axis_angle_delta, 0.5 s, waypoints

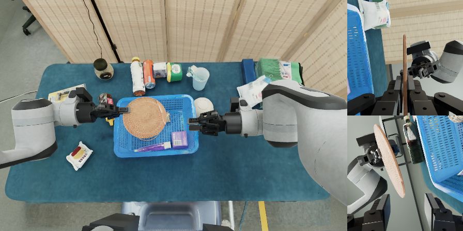R 446 -53 230, -6 98 -20, -20 -20 -96, 36. L 474 197 236, 19 -98 -9, -8 -11 99, 4. Camera 228 -14 834, 38 5 -92, 10 -99 -1

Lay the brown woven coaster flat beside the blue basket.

right position: 0.7 -1.8 1.4; rotation: 0.65 -0.67 -0.37 16.6
left position: -0.1 -4.8 0.7; rotation: -0.82 0.56 0.12 5.4; gripper: 0.0
